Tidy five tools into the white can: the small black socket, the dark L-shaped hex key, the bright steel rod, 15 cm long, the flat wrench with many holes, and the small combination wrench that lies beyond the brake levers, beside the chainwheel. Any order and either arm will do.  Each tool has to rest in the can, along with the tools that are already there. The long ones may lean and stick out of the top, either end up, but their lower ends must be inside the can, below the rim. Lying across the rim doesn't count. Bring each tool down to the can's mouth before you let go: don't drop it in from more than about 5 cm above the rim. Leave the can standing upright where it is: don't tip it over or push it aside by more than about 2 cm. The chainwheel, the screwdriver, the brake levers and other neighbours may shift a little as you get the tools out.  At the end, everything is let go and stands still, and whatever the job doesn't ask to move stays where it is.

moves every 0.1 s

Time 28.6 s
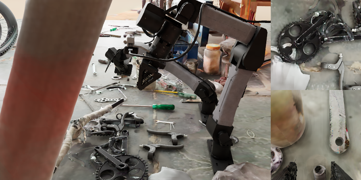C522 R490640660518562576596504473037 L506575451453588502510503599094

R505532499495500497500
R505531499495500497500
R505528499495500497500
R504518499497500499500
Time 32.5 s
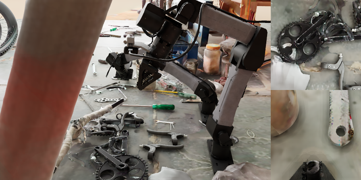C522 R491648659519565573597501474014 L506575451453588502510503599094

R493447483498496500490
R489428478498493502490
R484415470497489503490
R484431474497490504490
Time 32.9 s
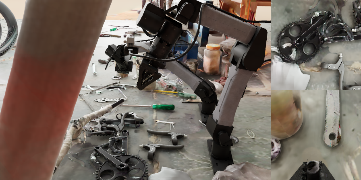C522 R491636656518566573597499477014 L506575451453588502510503599094

R485437471495487503490
R495445469490485501490
R503445464485482500490
R512443465484483500490
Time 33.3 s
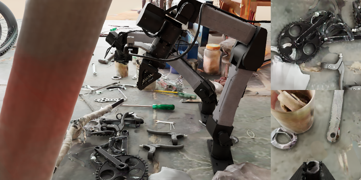C522 R488617648506571570600501490014 L506575451453588502510503599094

R519444468485484501490
R526455471485486500490
R533466475484488499490
R540480476483489498490
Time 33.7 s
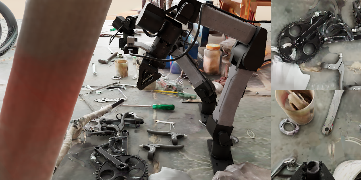C522 R493602643497577564600503501014 L506575451453588502510503599094

R542490476483489497490
R541495473483489497490
R537493474485489499490
R533496475487489500490
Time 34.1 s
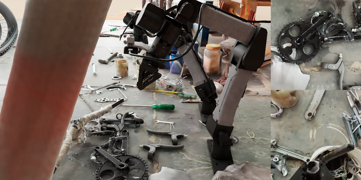C522 R508599637496585552600499509014 L506575451453588502510503599094

R532501476487489500490
R524508480489490501490
R517513484490491502490
R506518489493493503490
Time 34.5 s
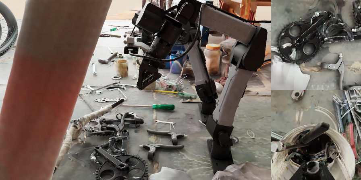C522 R518603632496591542599497516014 L506575451453588502510503599094

R498519494496495505490
R494519497499496506490
R493516498500497506490
R493506500501498506490
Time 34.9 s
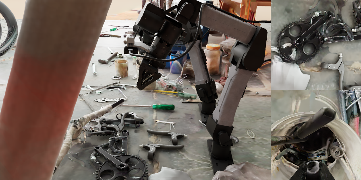C522 R519612631496592538598496519014 L506575451453588502510503599094

R493502501502499507490
R494502500502499506490
R495506498500499505490
R495503498500499505490
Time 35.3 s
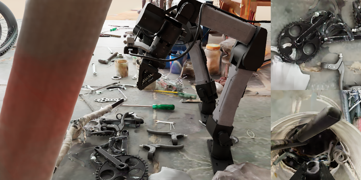C522 R518615631495592540598497519014 L506575451453588502510503599094

R495502499500499505490
R495503498500499505490
R496503497500499505490
R496503497500499505490
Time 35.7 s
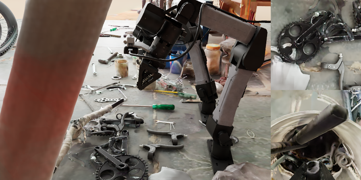C522 R518619632495592540598497519014 L506575451453588502510503599094

R496501497500499505490
R495496498500499505490
R495493498500499505490
R495492497500499505490
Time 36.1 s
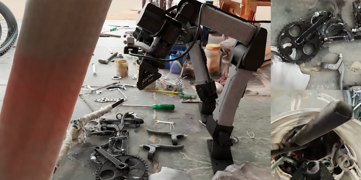C522 R518620632495591540598497519014 L506575451453588502510503599094

R496492497499499505490
R496493497499499505490
R497494497499499504490
R498496498
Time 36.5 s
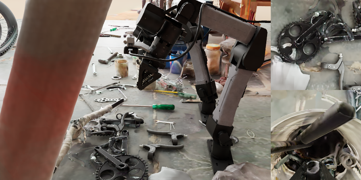C522 R517618631491591540598501520014 L506575451453588502510503599094

hold
hold
R501502500
R501502500
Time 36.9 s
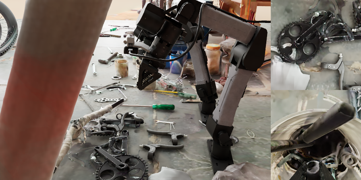C522 R517618631490591540598502520013 L506575451453588502510503599094

R501502500
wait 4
R501501500500500499517
R501501500500500499517
R501501500500500499515
hold
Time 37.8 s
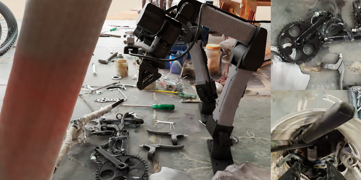C522 R517618631490591540598502520029 L506575451453588502510503599094

hold
hold
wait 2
R497485495
R493469490499499499500
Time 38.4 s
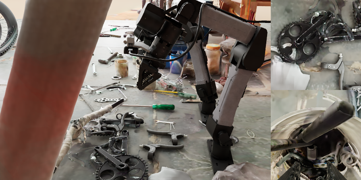C522 R517617631491592539598502520029 L506575451453588502510503599094

R485459484499498498500
R478457480499498498500
R474472472496497496500
R474487469493498494500
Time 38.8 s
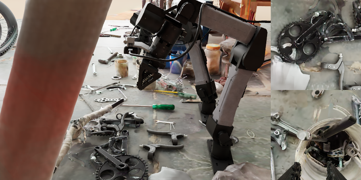C522 R511601628486589543597504524029 L506575451453588502510503599094

R475501469492498492500
R474505468491498492500
R474512468491498493500
R473518469492498494500
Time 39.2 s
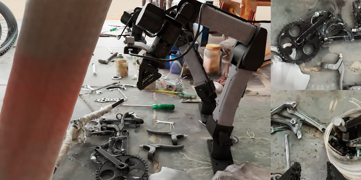C522 R500599619487592537596502529029 L506575451453588502510503599094

R476529471491499495500
R476535474491499496500
R475539477491499498500
R474542477491499500500
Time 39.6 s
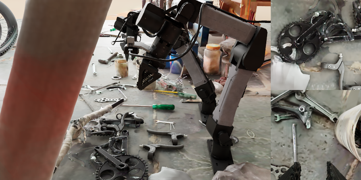C522 R494604614489594532595500531029 L506575451453588502510503599094

R472546478490498501500
R469549479491498502500
R474538485493499502500
R477536487494499502500
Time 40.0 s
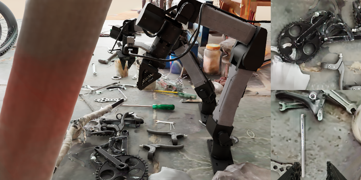C522 R489615609489596526594502534029 L506575451453588502510503599094

R479533488494500502500
R480535488494500502500
R483531488494500501500
R485530488495499500500
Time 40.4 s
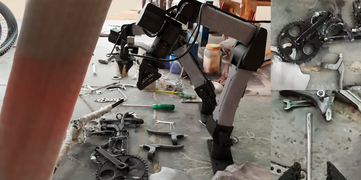C522 R486620608487596524594504534029 L506575451453588502510503599094

R487528490496500500500
R489528490496500500500
R489528490495500500500
R490526490495500500500
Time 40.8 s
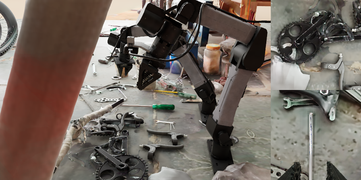C522 R485624607486596523594505535029 L506575451453588502510503599094

R489525490496500500500
R490526490496500500500
R490525490496500500500
R491522490496500499500
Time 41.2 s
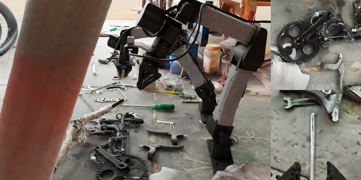C522 R484627607486596523594506535029 L506575451453588502510503599094

R491519490496500499500
R492518490496500499500
R492516490496500499500
R493515491496500500500
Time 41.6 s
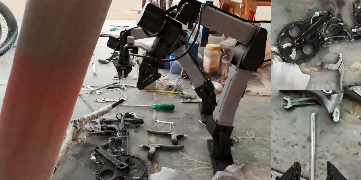C522 R484628607486596522594505535029 L506575451453588502510503599094

R493515491496500500500
R494513492496500500500
R496509494
R499504497
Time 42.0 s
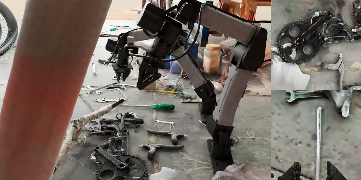C522 R482632605486597519594506535029 L506575451453588502510503599094

hold
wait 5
R501508502499500497500
R501518504498500495500
R501527506497500493500
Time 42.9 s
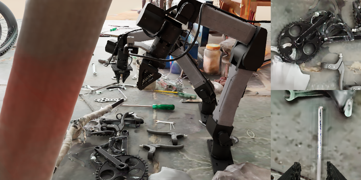C522 R482633605487597518594506534029 L506575451453588502510503599094

R502530507496500492500
R503520506497500494500
R504513504499500496500
R505509503
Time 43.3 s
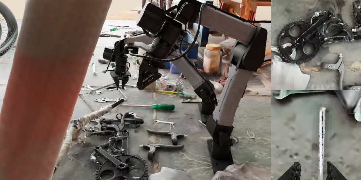C522 R481643605492599515594502534029 L506575451453588502510503599094

R504511504
R505514504
R504515504
R504513504
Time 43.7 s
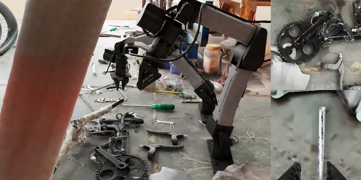C522 R481645605492599515594502534029 L506575451453588502510503599094

R504514504
R504515504
R505515504
R505515503
